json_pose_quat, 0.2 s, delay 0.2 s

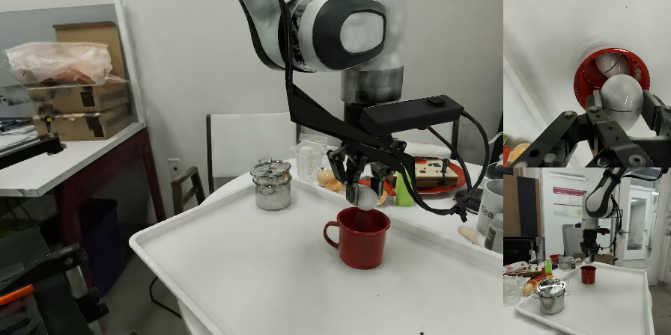R 627 -99 136, 0 -1 -100, -91 42 0, 39. Camera 158 -371 423, 58 71 -39, 75 -66 -7
{"arm": {"position": [0.627, -0.099, 0.136], "rotation": [0.004, 0.539, -0.842, 0.003], "gripper": 0.039}}

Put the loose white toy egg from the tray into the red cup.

{"arm": {"position": [0.630, -0.097, 0.131], "rotation": [0.000, 0.539, -0.842, -0.002], "gripper": 0.000}}
